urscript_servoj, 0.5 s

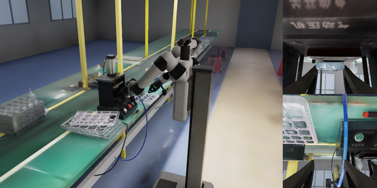R joints -38 104 -81 -136 -106 7 -24, 325 -299 152, 69 -1 -72, 0 100 -1, 44. L joints -42 7 -66 -85 -96 -13 -66, 533 -115 130, 70 -3 -72, 2 100 -2, 38. Camera -353 1619 867, 35 -87 -34, -93 -37 0
servoj([-0.6716, 1.8077, -1.4139, -2.3674, -1.8484, 0.1163, -0.4264]) # right
rq_move(131) # right
servoj([-0.7271, 0.1307, -1.1463, -1.4912, -1.6716, -0.2321, -1.1567]) # left
rq_move(147) # left

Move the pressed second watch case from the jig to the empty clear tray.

rq_move(129) # right
servoj([-0.7378, 0.3561, -1.1850, -1.8680, -1.5159, -0.1465, -1.3975]) # left
rq_move(165) # left
